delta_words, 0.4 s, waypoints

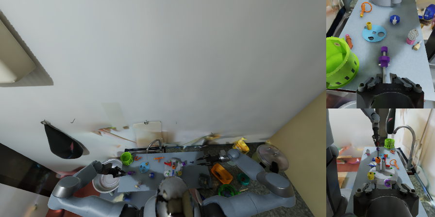R 294 1092 418, -87 50 0, 0 0 100, 34. L -367 1257 374, 57 82 8, 15 -1 -99, 22. Camera 1313, 0 72 70, 100 1 0

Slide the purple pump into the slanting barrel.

R right 0 tipaway 0 close 1 L right 6 down 8 away 3 tipaway 0 open 1
